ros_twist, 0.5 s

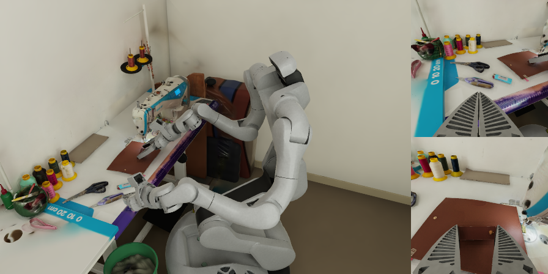R 411 -296 41, 73 -23 -64, -30 -95 0, 81. L 477 87 95, 52 -64 -56, -78 -63 0, 0. Base. Camera 307 1094 1057, -13 -81 -56, -99 16 0

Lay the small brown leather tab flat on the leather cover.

right_twist: {linear: {x: 0.009, y: 0.007, z: -0.020}, angular: {x: 0.00, y: 0.00, z: 0.00}}
right_gripper: {position: 0.077}
left_twist: {linear: {x: 0.000, y: 0.000, z: 0.000}, angular: {x: 0.00, y: 0.00, z: 0.00}}
left_gripper: {position: 0.000}
cmd_vel: {linear: {x: 0.000, y: 0.000}, angular: {z: 0.000}}
